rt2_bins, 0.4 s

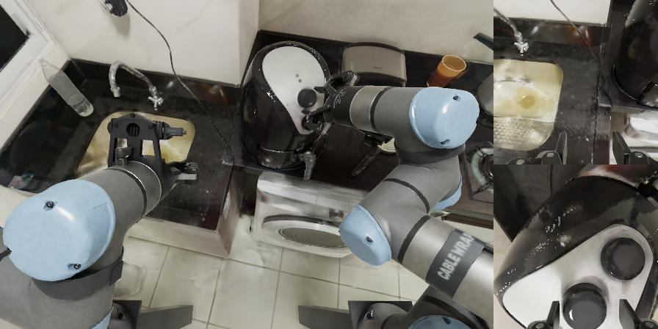R 498 -159 297, 66 34 -67, -74 47 -49, 58. L 326 143 308, 61 -5 -79, -7 -100 0, 46. Camera 89 -4 773, 45 0 -89, 0 -100 0

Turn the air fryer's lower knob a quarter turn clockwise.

0 117 123 115 133 112 130 86 128 128 128 128 128 128 120
